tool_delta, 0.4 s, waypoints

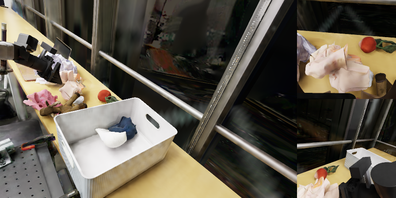R -387 420 746, 53 52 66, 78 0 -63, 59. Camera 560, 11 49 87, 97 -22 0

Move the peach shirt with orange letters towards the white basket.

R474502555500496499499
